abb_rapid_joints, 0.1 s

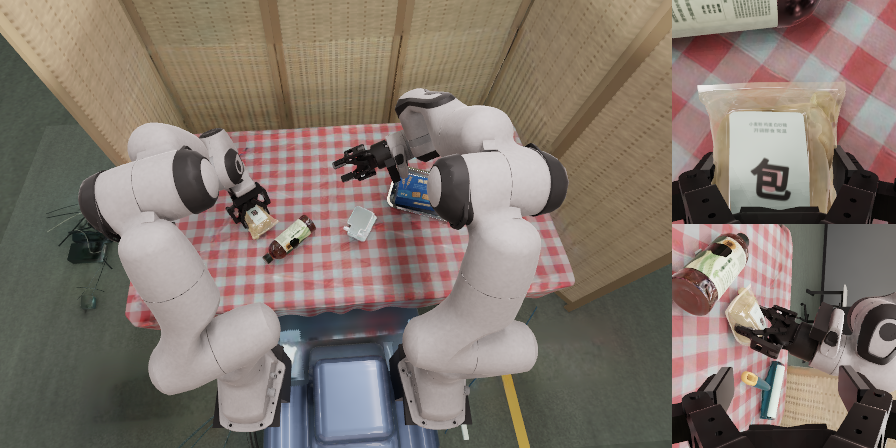R joints -3 25 6 -116 68 100 85, 520 -5 212, -22 92 -33, -7 32 94, 72. L joints 25 28 -17 -125 -4 131 109, 462 274 31, -32 -24 -92, -60 80 1, 67. Camera -136 11 1120, 47 0 -88, -1 -100 0
T_ROB_R: MoveAbsJ [-3.1,24.9,5.8,-115.7,67.8,99.7,84.9], vmax, fine, tool0;
T_ROB_R: g_MoveTo 71.7;
T_ROB_L: MoveAbsJ [24.6,27.8,-17.0,-125.1,-4.0,130.8,109.4], vmax, fine, tool0;
T_ROB_L: g_MoveTo 67.0;

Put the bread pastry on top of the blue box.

T_ROB_R: g_MoveTo 72.0;
T_ROB_L: MoveAbsJ [25.1,24.0,-17.7,-126.6,-5.1,129.3,109.6], vmax, fine, tool0;
